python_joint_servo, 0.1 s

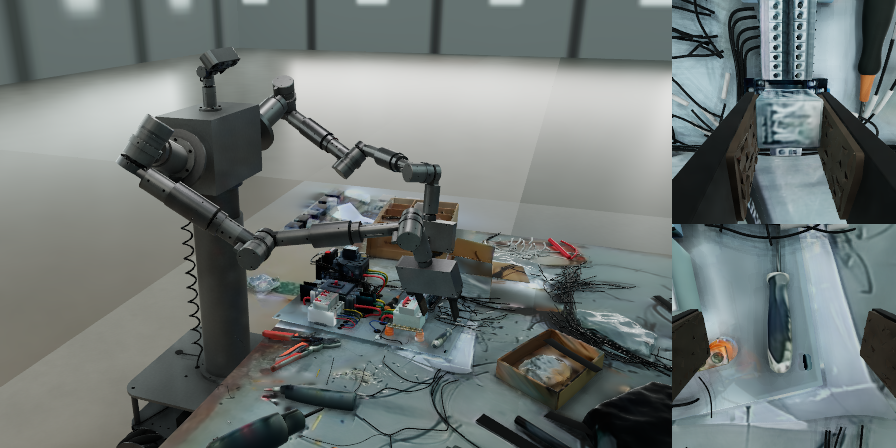R joints 155 -97 -65 -41 14 86 -70, 698 -177 102, 21 30 -93, 96 -24 14, 78. L joints 8 109 -67 -27 -47 85 50, 614 25 107, 0 -17 -99, -100 7 -1, 26. Camera 937 -1615 865, -32 88 -34, 94 34 0
right.servo_j([2.699, -1.690, -1.129, -0.721, 0.252, 1.499, -1.226])
right.gripper.move(0.078)
left.servo_j([0.138, 1.907, -1.163, -0.478, -0.815, 1.477, 0.867])
left.gripper.move(0.026)

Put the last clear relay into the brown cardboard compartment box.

left.servo_j([0.125, 1.903, -1.168, -0.475, -0.823, 1.491, 0.868])
left.gripper.move(0.020)
